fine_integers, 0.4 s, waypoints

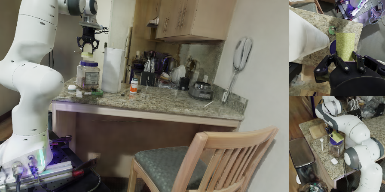R 433 365 225, -11 -19 -98, -86 51 0, 59. Camera -180 -668 333, 74 61 -28, 66 -74 15
43293,36523,22526,14644,-25600,1634,5853

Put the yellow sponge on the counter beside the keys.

34078,31949,22349,19964,-22034,2128,1821
